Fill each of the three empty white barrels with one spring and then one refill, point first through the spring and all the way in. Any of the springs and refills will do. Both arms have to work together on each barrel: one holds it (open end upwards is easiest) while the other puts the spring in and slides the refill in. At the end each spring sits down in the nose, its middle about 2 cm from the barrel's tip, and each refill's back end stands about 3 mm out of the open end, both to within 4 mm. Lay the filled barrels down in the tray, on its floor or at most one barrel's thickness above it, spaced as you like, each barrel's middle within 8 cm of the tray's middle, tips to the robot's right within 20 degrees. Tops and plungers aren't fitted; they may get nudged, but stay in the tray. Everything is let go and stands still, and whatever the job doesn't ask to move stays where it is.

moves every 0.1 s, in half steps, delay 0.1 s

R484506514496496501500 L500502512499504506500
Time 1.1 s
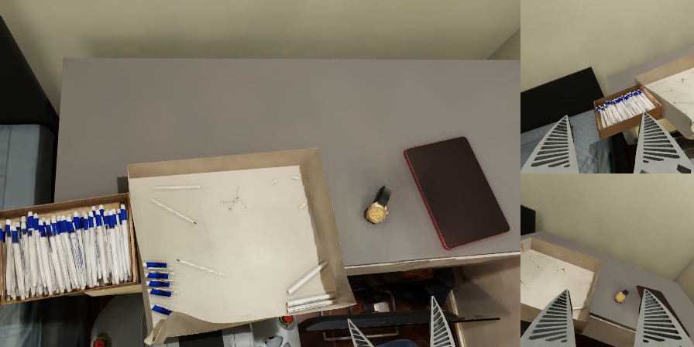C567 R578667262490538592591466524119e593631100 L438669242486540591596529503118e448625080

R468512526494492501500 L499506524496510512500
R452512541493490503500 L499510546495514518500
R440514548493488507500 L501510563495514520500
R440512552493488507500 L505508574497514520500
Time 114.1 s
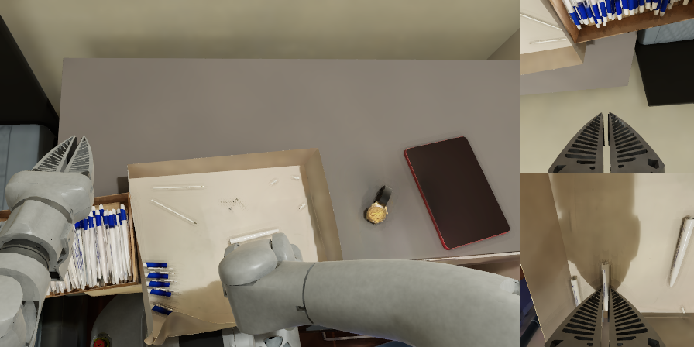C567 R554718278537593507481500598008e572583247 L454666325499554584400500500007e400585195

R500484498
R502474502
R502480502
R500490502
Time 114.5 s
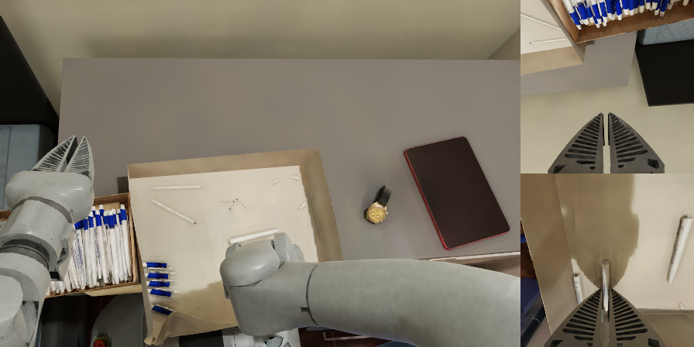C567 R554715278537593507481500598008e572581247 L454666325499554584400500500007e400585195

R498496500
R498496500
R498496500
R498496500
hold
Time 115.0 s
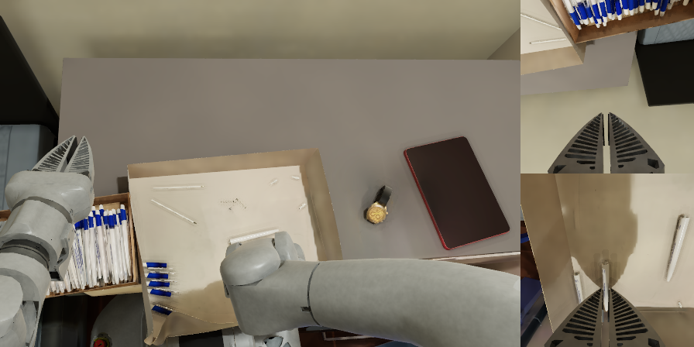C567 R554715278537593507481500598008e572580247 L454666325499554584400500500007e400585195

hold
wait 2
R500490500
R500482502500502502500
R501468506499506508500
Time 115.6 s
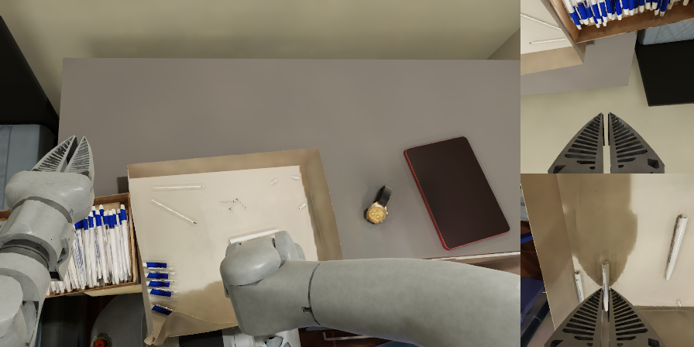C567 R554713278537593507481500598008e574578247 L454666325499554584400500500007e400585195

R501458508500508512500
R496456512500508514500
R496458514502508514500
R496460514500508514500 L500498500497496493500
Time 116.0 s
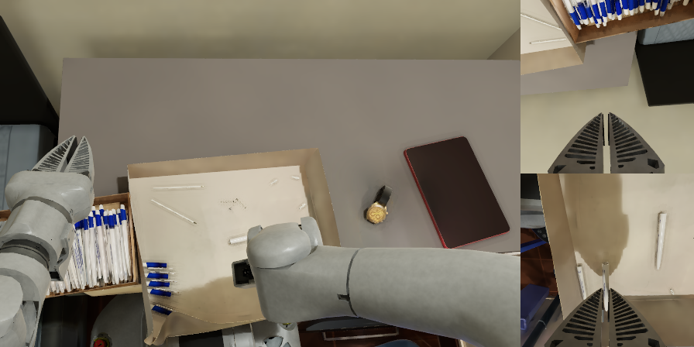C567 R554705279529596504487499599008e581572246 L454666325499554584400500500007e400585195

R496464516500508516500 L498496502496492487500
R496466514502508516500 L491486505493490477500
R500466514502510514500 L490486503490488468500
R496466514500510514500 L481482503489484466500
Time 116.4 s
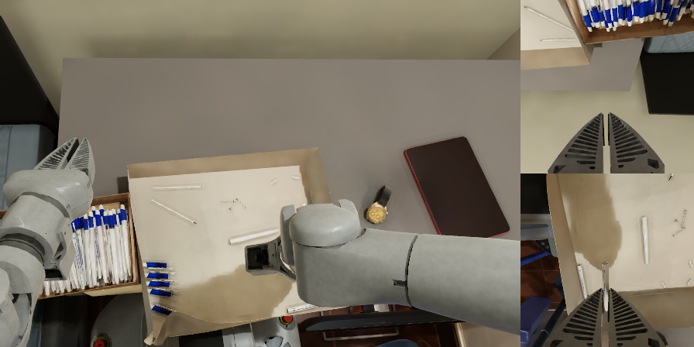C567 R554698281519598503494498600008e590566244 L454665324504559581401515493007e400584194

R494466511500508514500 L483484504488484468500
R495466509500508514500 L485484504488486468500
R495468509500510514500e542496486 L488486502488486468500
R495468509500510512500e540498486 L488490498488484468500
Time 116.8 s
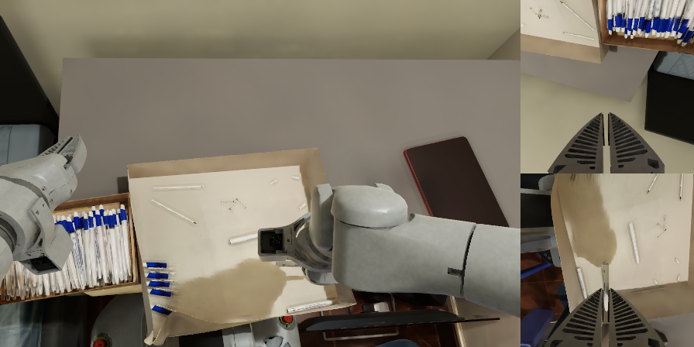C567 R552691283510600502500498600008e597563241 L452664324510565575409536481007e399582191

R497468510500510512500 L492492497488484468500
R494466511502510512500 L494494499488484468500
R488464510502510514500 L494496499488484468500
R486464512502510514500 L497498495487482468500
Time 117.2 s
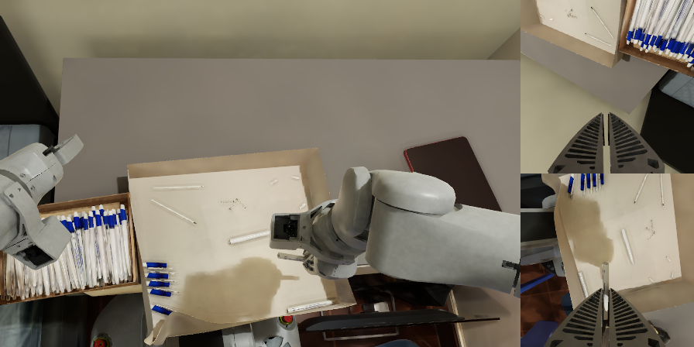C567 R551685284502600502508498600008e604562238 L453663323518568571422554468007e398581190

R484464512502510514500 L499502494487482468500
R482464510502510514500 L503506494488482468500e495518491
R482462510502510514500 L505510493488482468500e495520491
R482462514502510512500 L509530483484482469500
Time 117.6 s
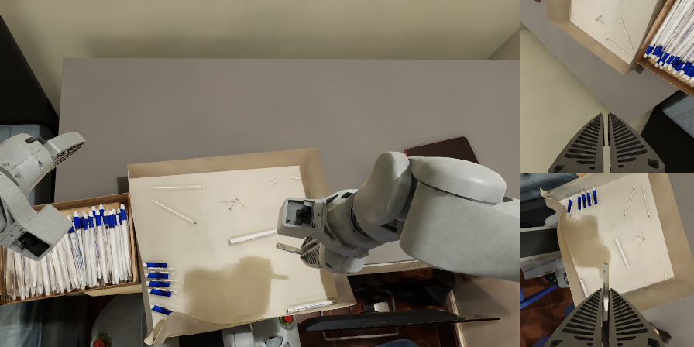C567 R548678285492600502515499599008e609561235 L455663322527569567441567455007e398583189

R480462513502510512500 L510522485486480470500
R482462516502510512500e520508491 L516518488486480470500
R484462516502510512500e522510491 L520522485486480470500
R486470510503512510500 L526524486488478470500
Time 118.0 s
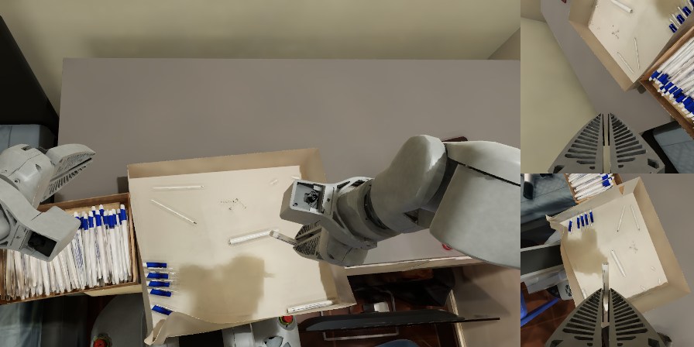C567 R543669288484599504522499598008e612561233 L459667319533569564463572441007e397586188

R482470510501512510500 L531528484488478470500
R478466513503512510500 L537534481488478472500
R477464517502512512500 L539538479488478472500
R477466517503512510500 L550542477488476472500
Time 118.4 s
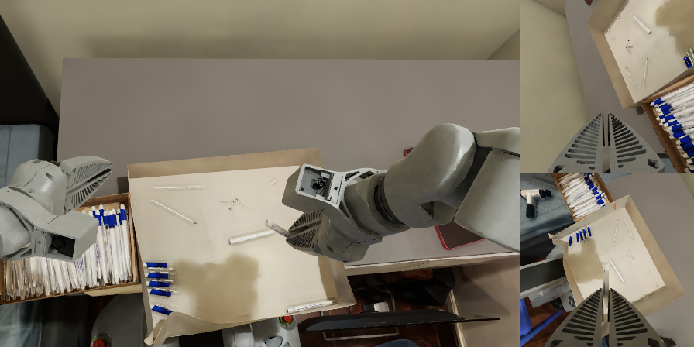C567 R538663289476597506529502596008e614561232 L467673316537567564489572432007e397589188

R477466519504512511500 L556546476488476472500
R488480512503506507500 L537532483492486485500e504532503
R488482512501506506500 L537534485494488487500e505536505
R480478513501508508500 L550550477490482482500
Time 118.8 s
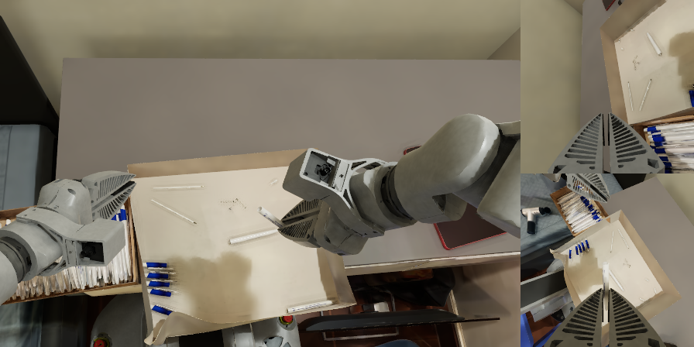C567 R534658290471595508535503594008e615561231 L474678313538565566508569428007e398595189

R484480516503508507500 L550546475490484482500
R486484514503508505500 L549540481494484485500
R482480514503508507500 L555544484494482483500
R482480516503508507500 L560548478492484485500
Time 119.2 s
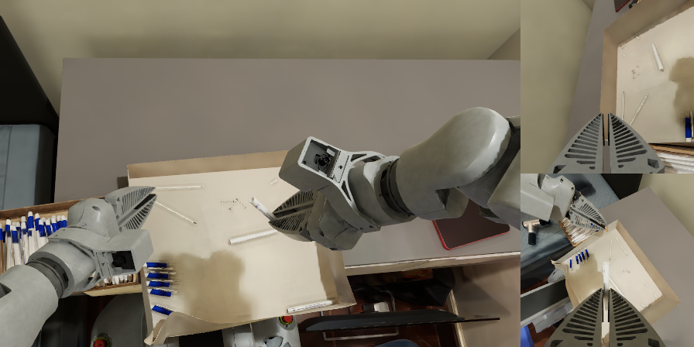C567 R530654292466593511539503592008e615560231 L484687310537563568526563427007e401602191

R481482517503508507500 L559546480492484485500
R479482517501508506500 L563546483492482485500
R479484517501508506500 L565550481492480485500e536574517
R488494510501506504500 L545534484495488491500e525554508
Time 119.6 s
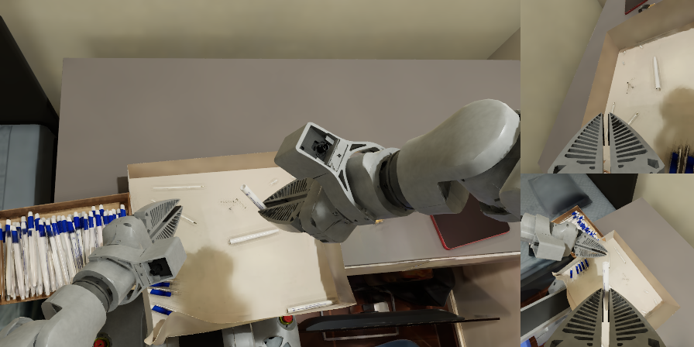C567 R525649295462592514544504590008e615560231 L495693309534562571542558430007e406612195

R488496510501506504500 L548544479491490491500
R480490515501506506500 L554542490492484487500
R475486519503508507500 L562548489492480485500
R473486522503510508500 L566550489488480484500
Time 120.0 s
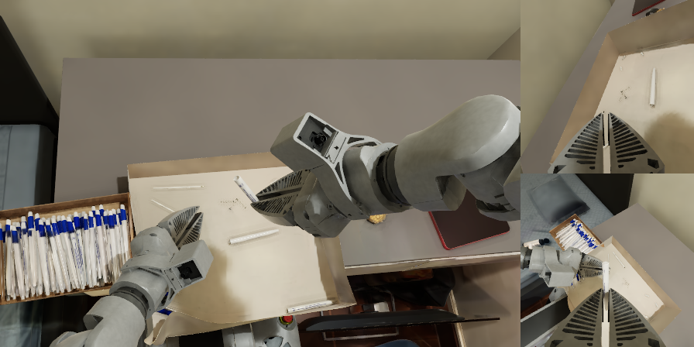C567 R522647297460590516548506587008e614560232 L504701307532562572553551433007e413623198

R470486524503510508500 L570550492484478484500
R477492521503506507500 L555538494488484488500
R473492522503508507500e495516509 L551534499484484486500
R466488527503512510500e492518513 L547530511478478483500e569546512
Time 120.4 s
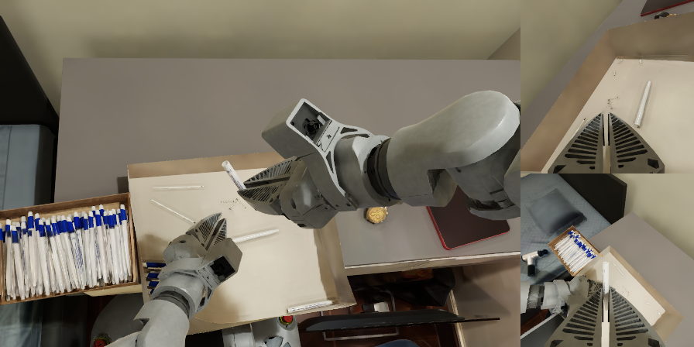C567 R516643301455587521552507585008e613561233 L515708307528566570567539437007e425633201

R470496528501512510500 L542524516475476480500e570536518
R469494532501512510500 L539524510473480480500
R479496521501508506500 L519510511483488489500
R481500519501506506500 L510502514485492492500
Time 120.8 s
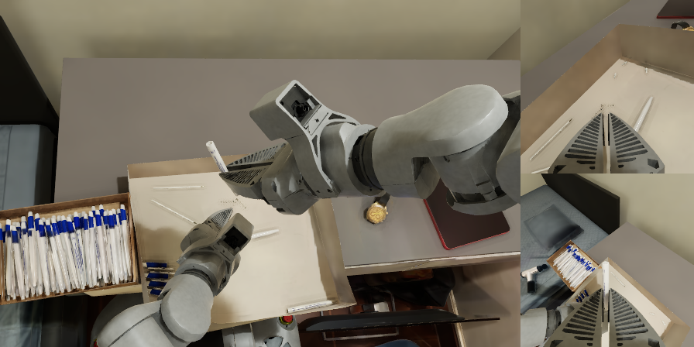C567 R511642305452584524558510581008e612563234 L521712310527573563579521442007e435637205

R479500521501506506500 L504500517483490489500
R480500523501508506500 L503498521483490489500
R488500516501506504500 L507500509489494492500
R490502513501504504500 L503498510491494493500
